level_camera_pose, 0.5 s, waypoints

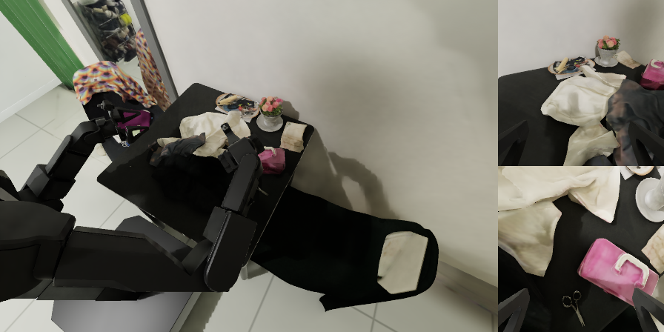R -27 637 442, -3 85 52, 85 -25 47, 100. L -411 611 579, 81 22 54, 56 -4 -83, 96. Camera 805, 0 85 52, 100 0 0
R493659361497585552585475547100 L397653395581522554556496417096

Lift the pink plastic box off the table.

R510661367500595532548472583100 L415654385595515528529497404096
